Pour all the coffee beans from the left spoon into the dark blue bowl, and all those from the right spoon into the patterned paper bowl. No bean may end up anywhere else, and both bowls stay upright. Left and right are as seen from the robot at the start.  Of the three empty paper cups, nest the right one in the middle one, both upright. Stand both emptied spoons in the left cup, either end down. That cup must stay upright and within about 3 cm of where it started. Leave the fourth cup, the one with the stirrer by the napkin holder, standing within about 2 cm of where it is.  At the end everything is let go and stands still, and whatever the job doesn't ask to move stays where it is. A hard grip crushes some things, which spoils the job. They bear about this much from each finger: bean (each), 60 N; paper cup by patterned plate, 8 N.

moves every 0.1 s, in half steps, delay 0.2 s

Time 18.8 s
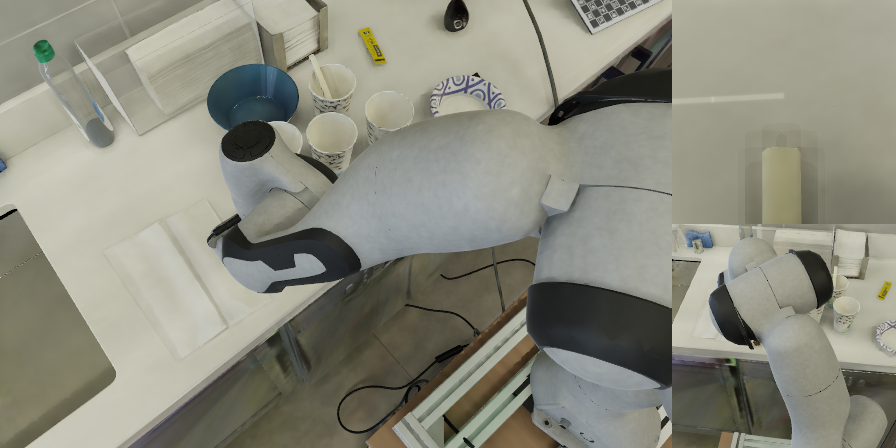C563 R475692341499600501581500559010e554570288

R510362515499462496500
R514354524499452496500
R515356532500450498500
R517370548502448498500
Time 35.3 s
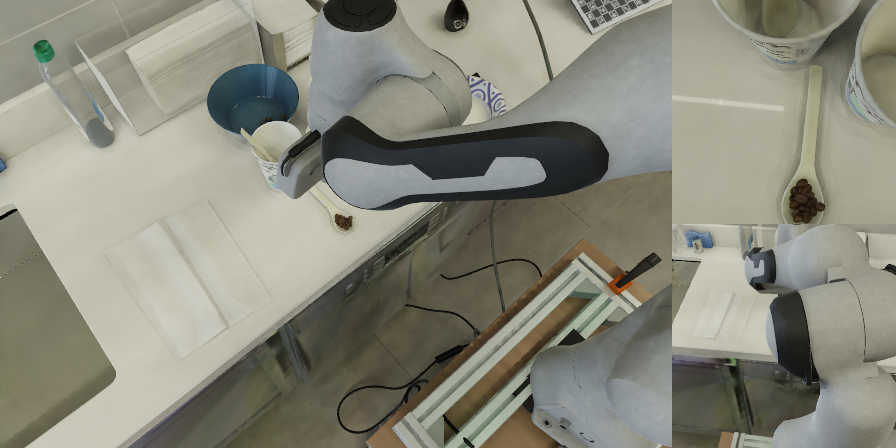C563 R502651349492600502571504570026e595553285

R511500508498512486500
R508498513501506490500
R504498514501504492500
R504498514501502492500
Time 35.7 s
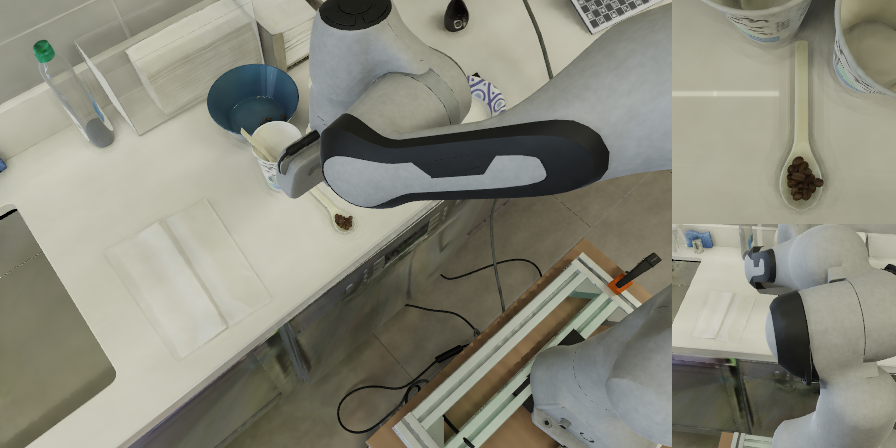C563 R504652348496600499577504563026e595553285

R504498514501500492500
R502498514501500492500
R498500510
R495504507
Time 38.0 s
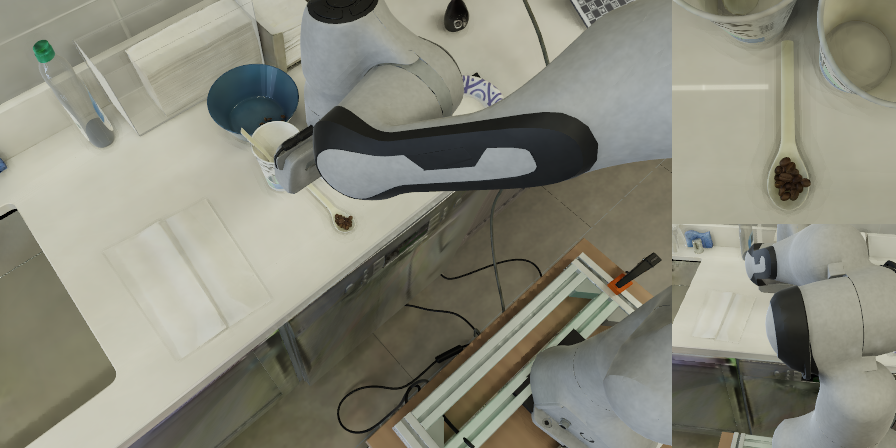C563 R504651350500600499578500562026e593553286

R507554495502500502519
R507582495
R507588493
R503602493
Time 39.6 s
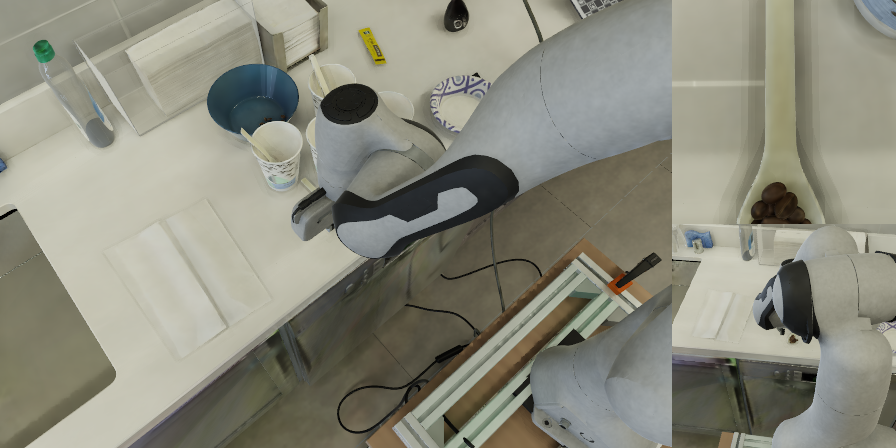C563 R507686348500600500578500563057e581558300

R498534500
R498532500
R498532500
R498530500
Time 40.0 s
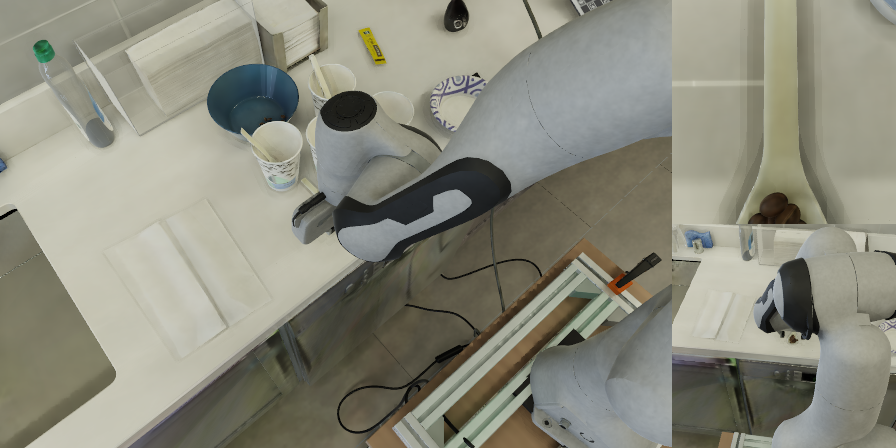C563 R507689348500600500578500563057e579559302

R498530500
R498528500
R498526500
R496524499
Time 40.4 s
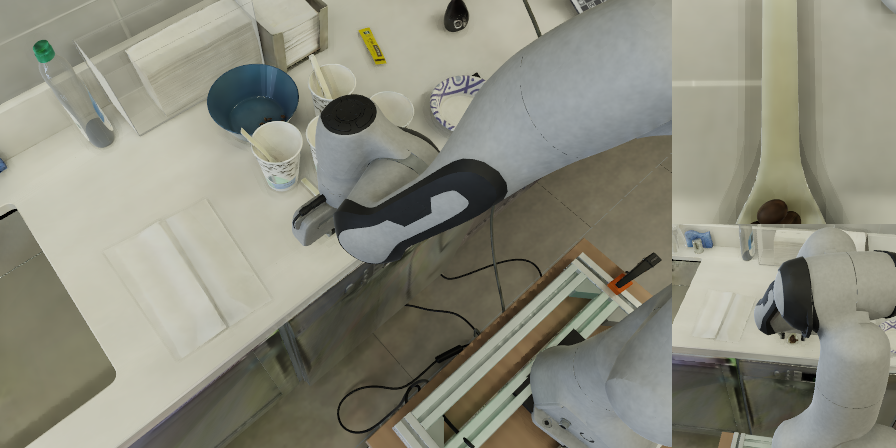C563 R507690348500600500578500563057e579560303

R496524499
R496522501
R498522500
R498520502
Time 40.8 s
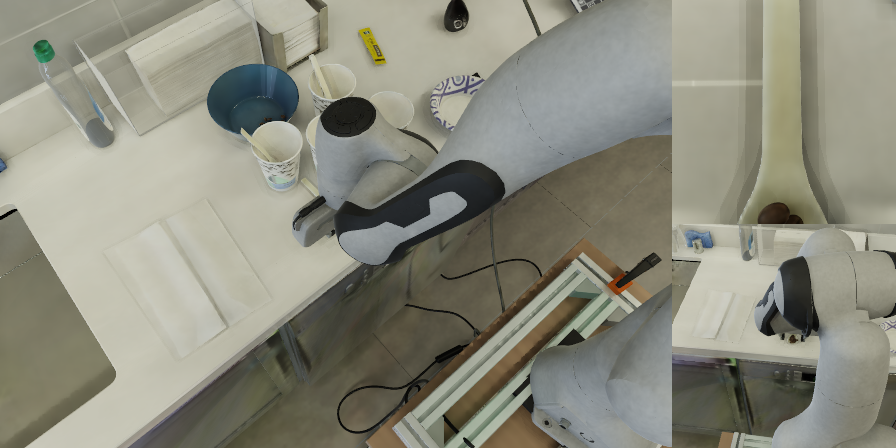C563 R507691348500600500578500563057e578560304

R498520500
R498518500
R498518500
R498518500
R500514500
R500506500
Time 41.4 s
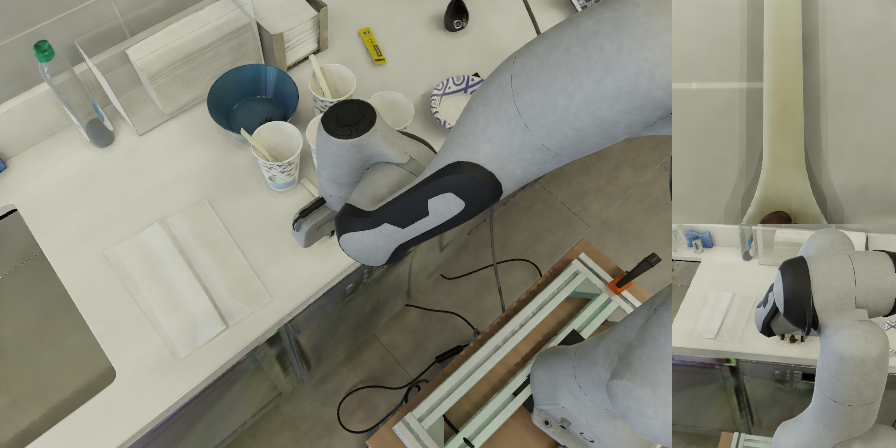C563 R507693348500600500578500562057e577560304

hold
R500496500
R500496500
R500482500
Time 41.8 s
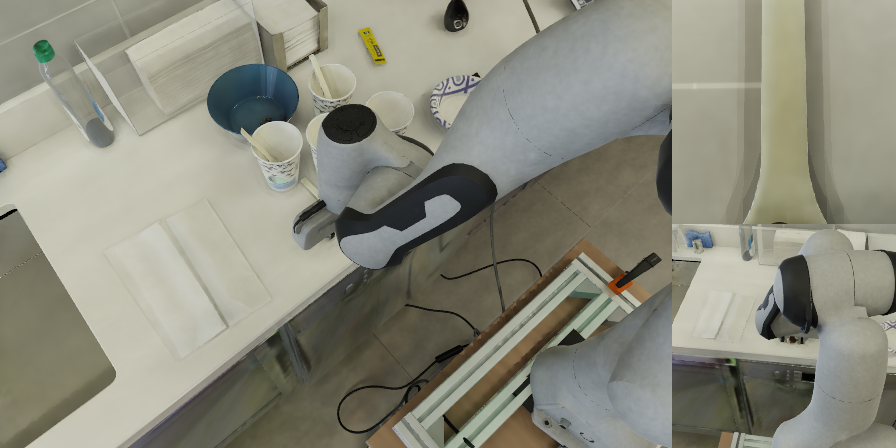C563 R507694348499600500578500562057e576561305

R500468500
R500468500
R500470500
R502474498
R503480495
R505482495
R505482495
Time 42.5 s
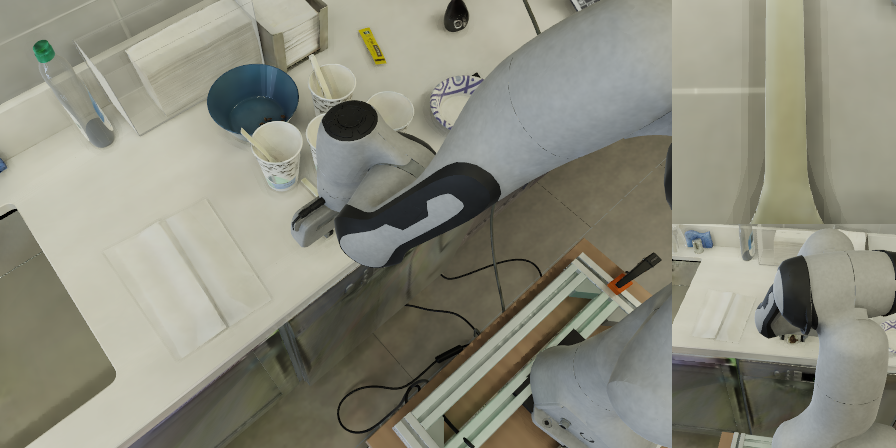C563 R506693349498600501578501562057e577561304

R505484495
R503486495
R501492496
R501498496
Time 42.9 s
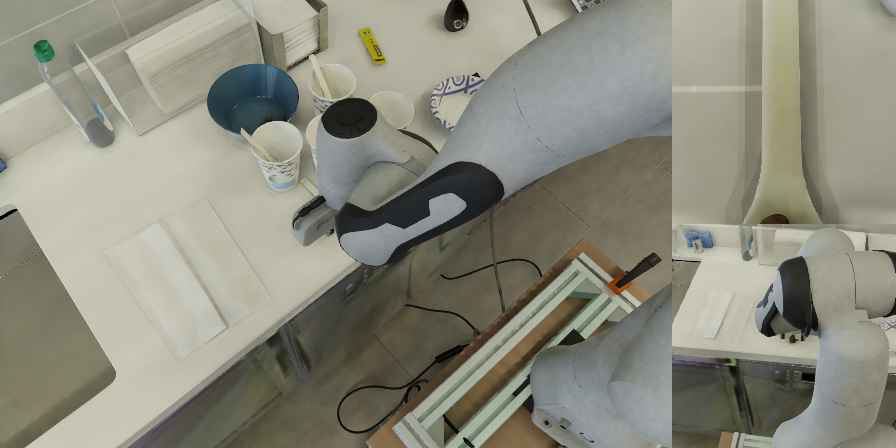C563 R506691349499600501578500562057e578560303

R501504496
R501506496
R502504498
hold
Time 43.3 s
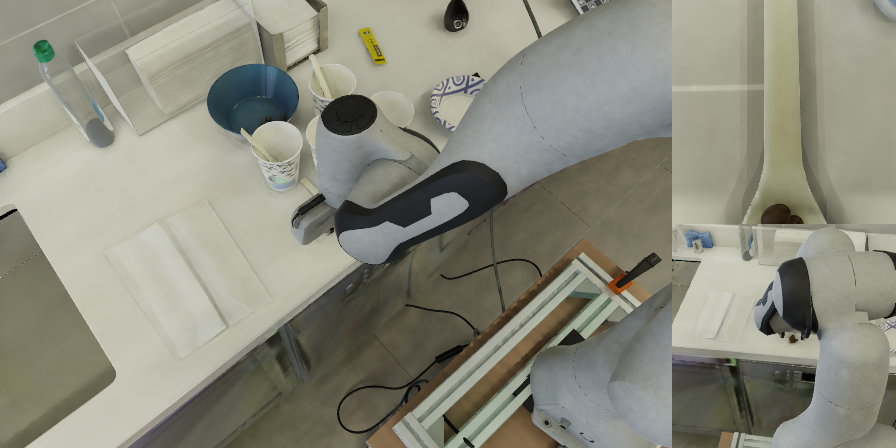C563 R506690348499600501579500562057e579559302

hold
hold
hold
hold
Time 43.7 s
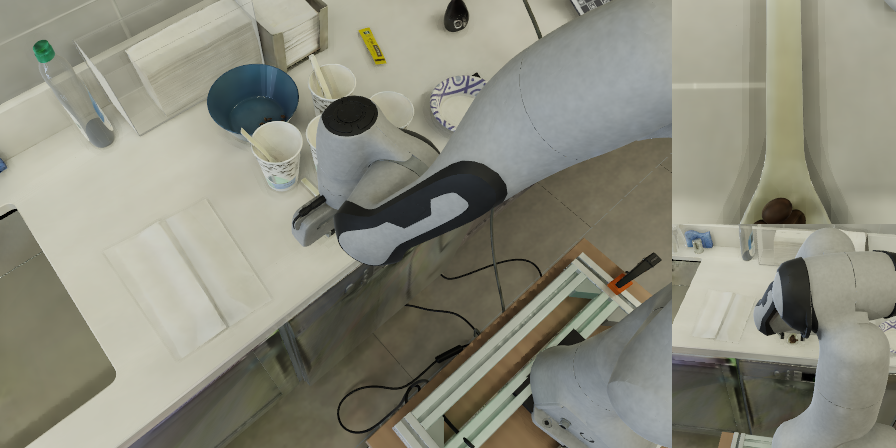C563 R507690348500600500578500562057e578560302

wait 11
R498506500
R500510500
R500514500
R500518500
R498518500
R498518502
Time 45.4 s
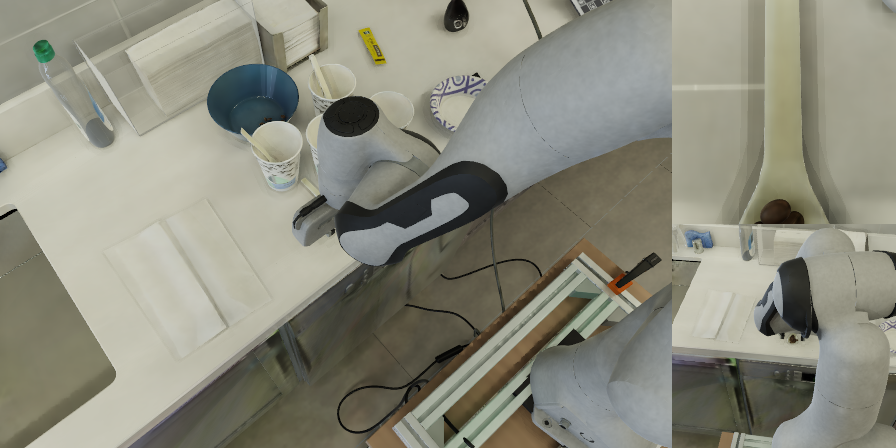C563 R507691348499600501578500562057e578560303

R498518502
R498516502
R499514504
R499512504
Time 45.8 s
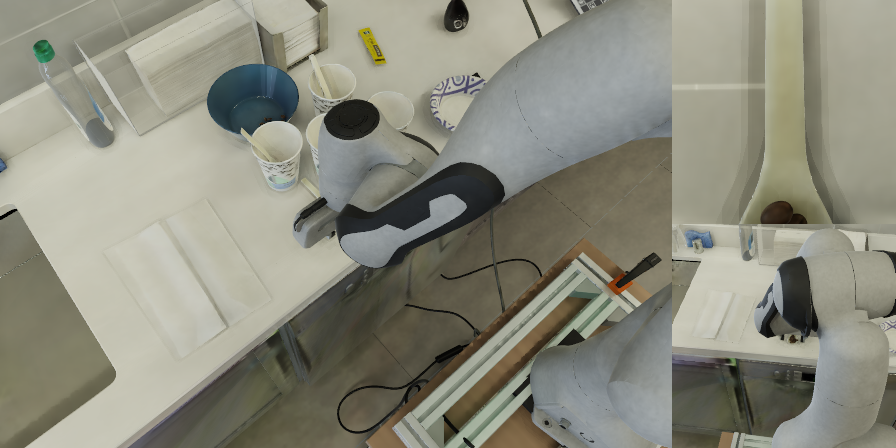C563 R507692348499600500578501562057e578560303

R499510504
R499510504
R499510504
R499508504
R499506504
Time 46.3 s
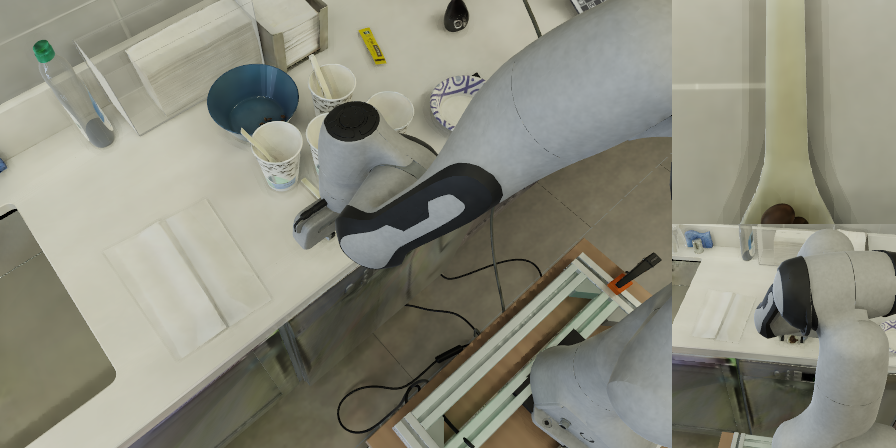C563 R507693348499600500578501562057e577560304

R497504505
R497500505
R494498503
R494498503
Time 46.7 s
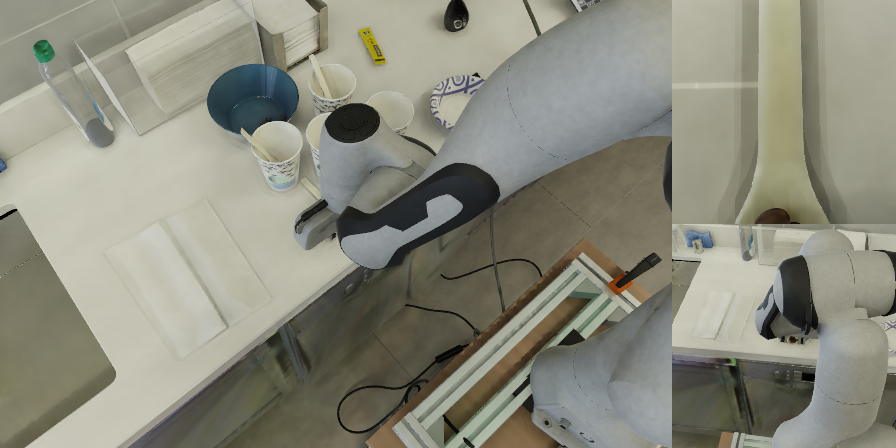C563 R507694348499600500578501562057e577561304

R494498501
R496498501
hold
hold
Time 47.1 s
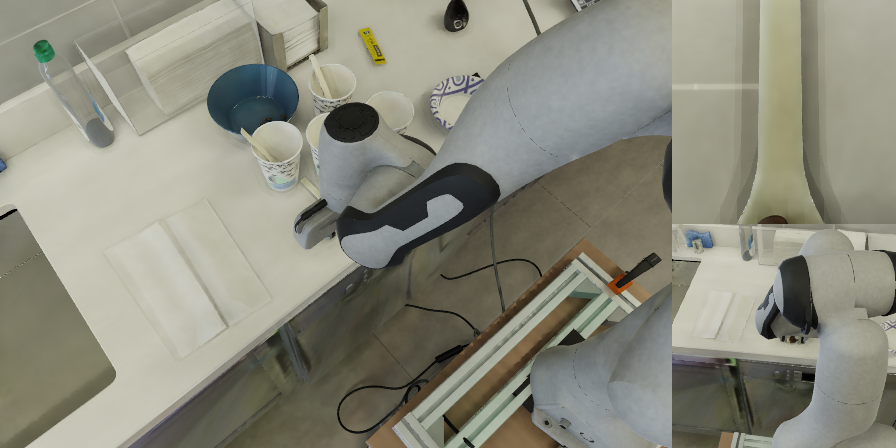C563 R507694348499600500578501563057e577561305

hold
hold
hold
hold
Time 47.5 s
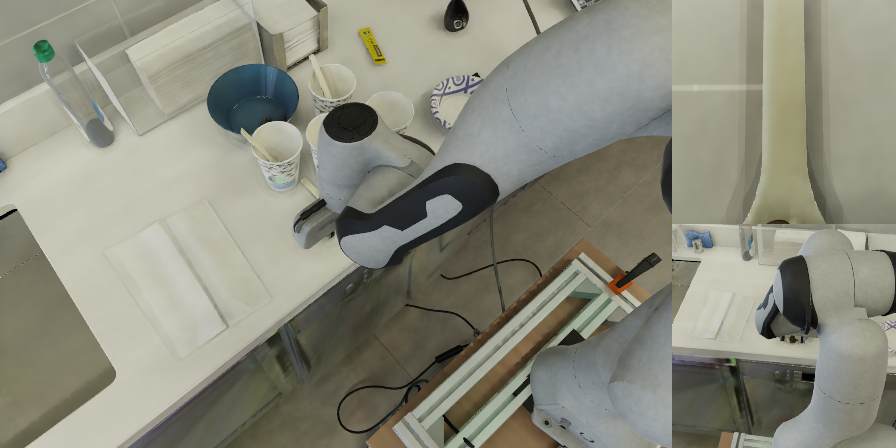C563 R506694348499600501578501563057e577561305

hold
R502500500498498498495
R502500500498498498495
R500500500500498498495
R500500500500498500495
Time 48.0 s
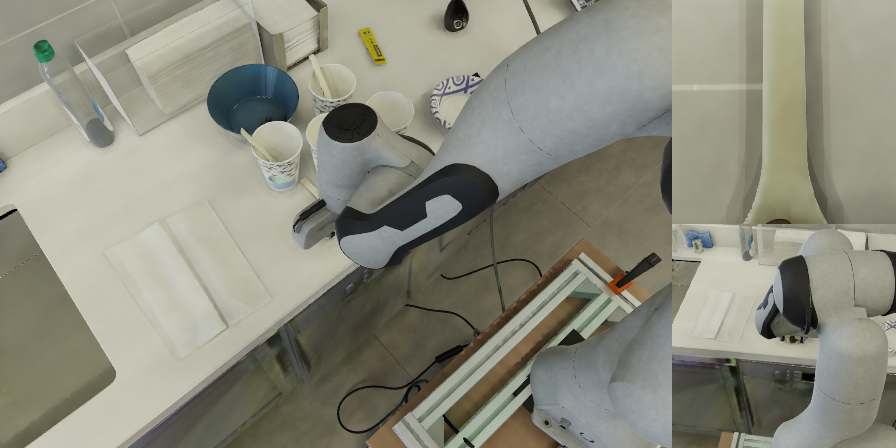C563 R507694348499600500578500562047e576561305

R500500500500500500495
R500500500500500500495
R500500500500500500495
R500500500500500500495
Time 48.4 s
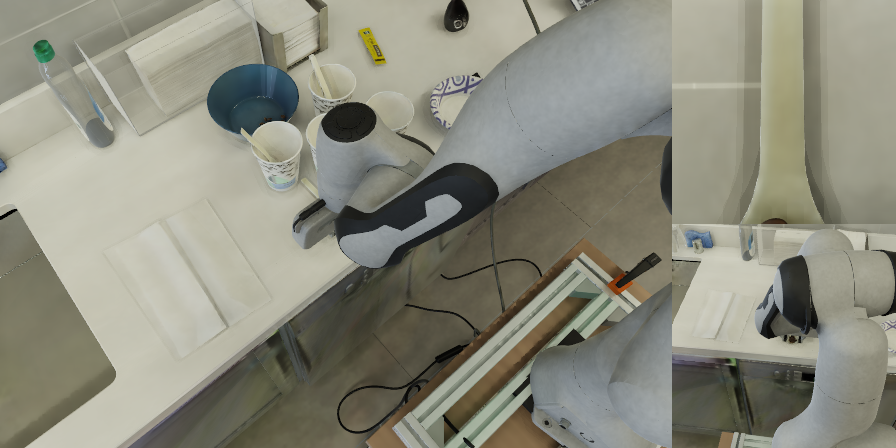C563 R507694348500600500578500563041e576561305

R500500500500500500495
R500500500500500500495
R500500500500500500495
R500500500500500500508
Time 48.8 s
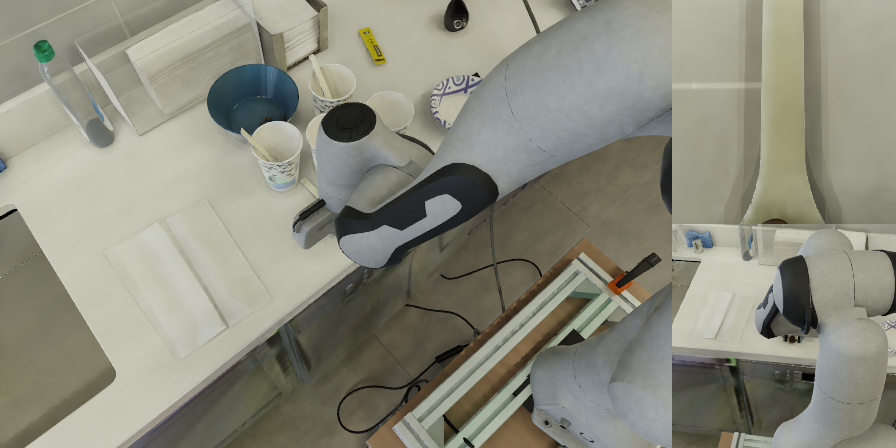C563 R506694348500600500578500563035e576561305

hold
hold
R505498491
R510494484
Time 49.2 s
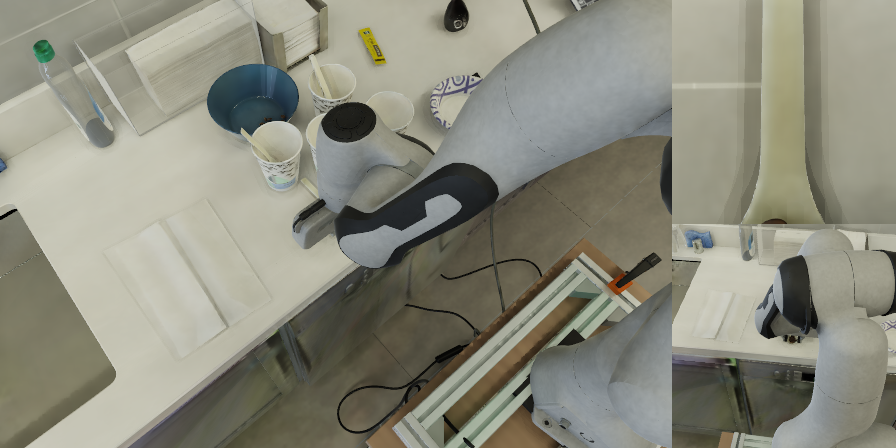C563 R506694348500600500578500563035e576561305

R516490471
R524484460
R515484451
R506482445
R482482434
R461482429
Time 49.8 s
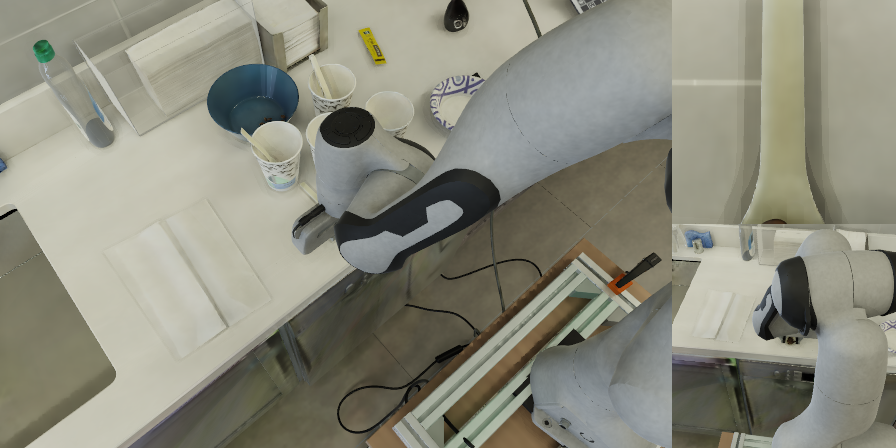C563 R506694345500600500577500564035e576561303

R467482442
R462484447
R459484458
R458486462
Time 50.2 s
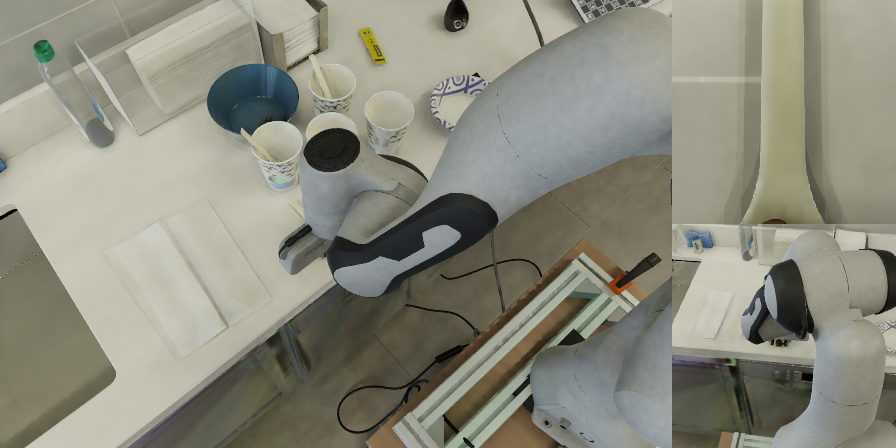C563 R501693336500600500577500564035e575560301

R465490471
R470496474
R473500480
R475502481
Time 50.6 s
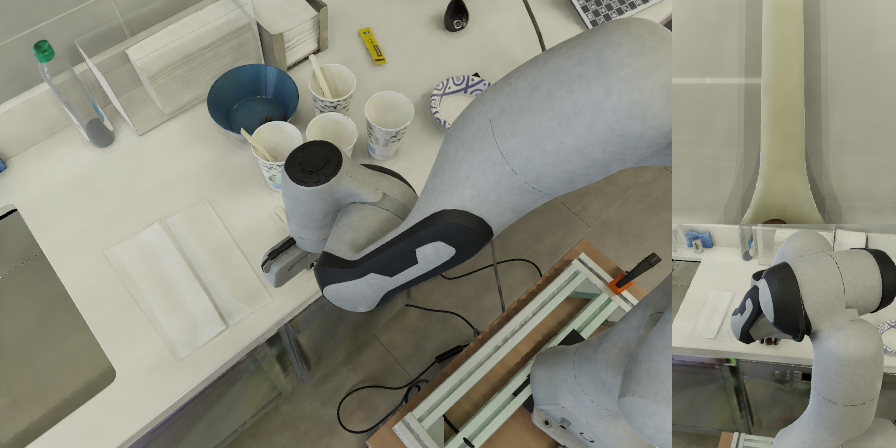C563 R495691330499600500577500563035e573561299

R475502481
R477500483
R482504487
R486510488
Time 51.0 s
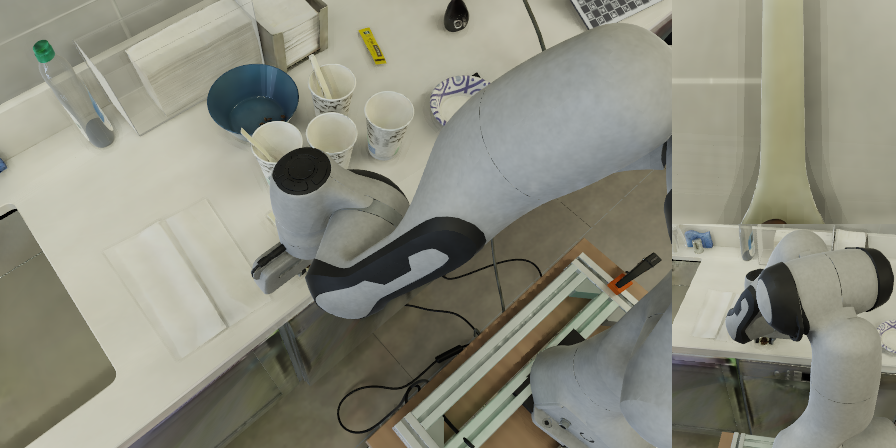C563 R492692328500600500577500563035e572561299

R488512490
R491512493
R493510495
R493504497
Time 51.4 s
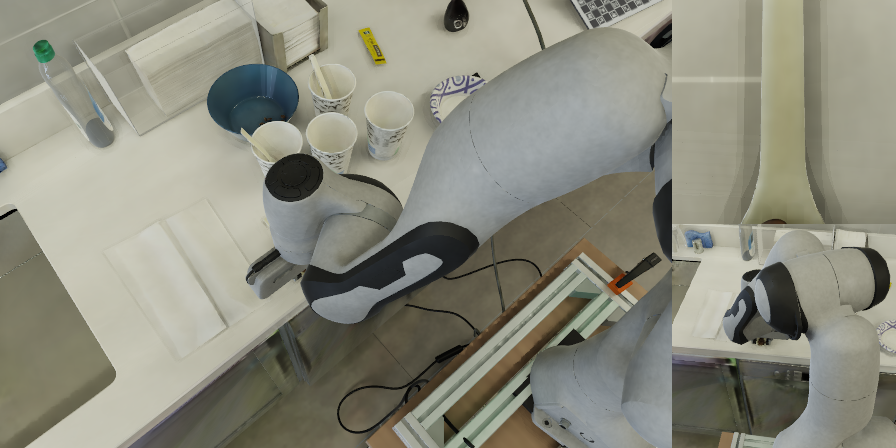C563 R490693327500600500577500563035e571562300

R494502499
R496500499
R496500499
R496500499
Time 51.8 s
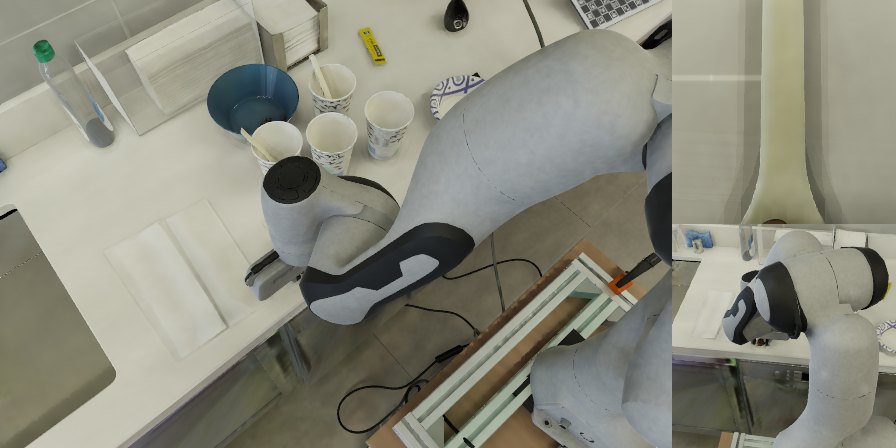C563 R490694327501600500577500563035e570562300

R496500499
R496500499
hold
hold
